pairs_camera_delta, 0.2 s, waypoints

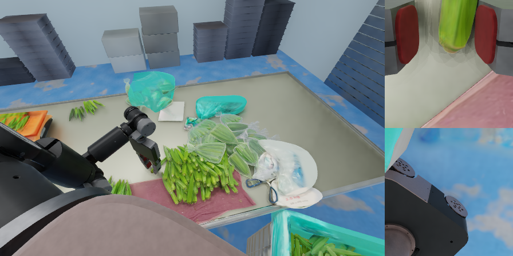R 565 706 430, 1 66 75, 13 74 -66, 106. L -221 227 930, 1 67 74, 83 41 -38, 44. Base. Head 30 48. Camera 862, -1 -67 -75

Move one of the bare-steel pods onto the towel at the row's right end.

R: position x=+0 y=+0 z=+0 rotation rx=-0.1 ry=+0.0 rz=+0.1 grip=-1 | L: position x=-7 y=-4 z=+4 rotation rx=+0.0 ry=+1.4 rz=+2.2 grip=+6
